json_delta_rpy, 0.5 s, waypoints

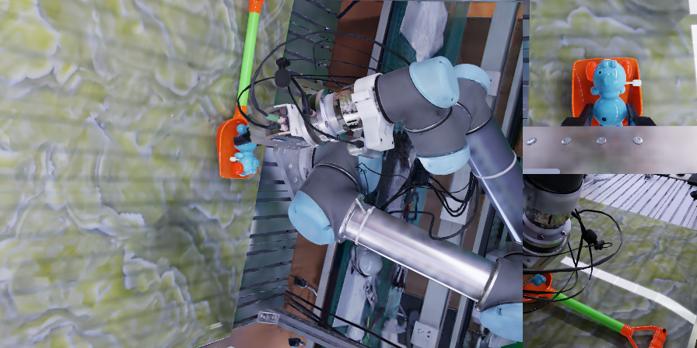R 317 -10 51, 1 40 -92, 100 -3 0, 40. Camera 1079 -50 634, -81 10 -57, -58 -18 79

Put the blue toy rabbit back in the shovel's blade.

{"arm": {"position": {"x": -1.4, "y": 0.1, "z": -16.1}, "rotation": {"roll": -0.1, "pitch": 0.1, "yaw": 0.0}, "grip": 0.00}}
